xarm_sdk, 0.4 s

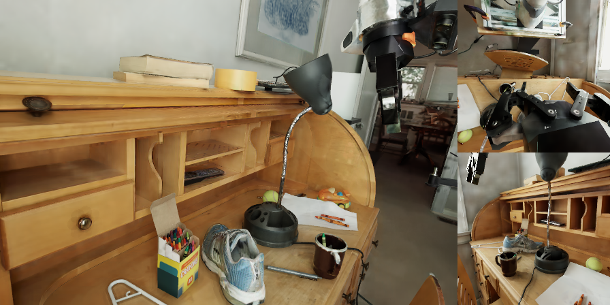R 370 -51 383, -26 24 -94, 6 97 23, 85. Camera 358 469 436, 51 -82 -25, -83 -55 9
arm.set_servo_cartesian([369.8, -51.4, 383.1, 166.1, -15.5, -179.7])
arm.set_gripper_position(849)

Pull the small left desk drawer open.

arm.set_servo_cartesian([407.2, -68.4, 362.6, 179.3, -13.6, -186.5])
